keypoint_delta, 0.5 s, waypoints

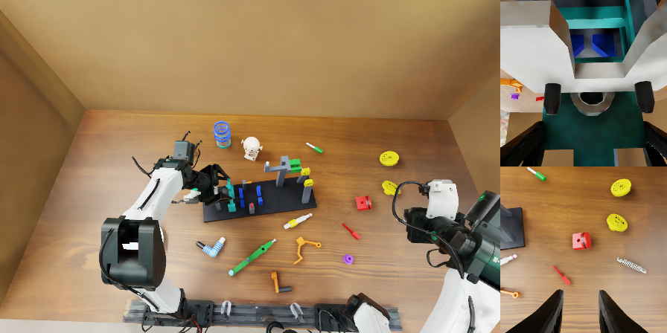R 387 587 198, 8 79 61, 100 -5 -6, 28. L -75 766 346, 70 71 12, -15 -2 99, 70. Camera 895, 0 87 49, 100 0 0

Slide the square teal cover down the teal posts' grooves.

R501500500495501500504501499 L501503498500502489495504513
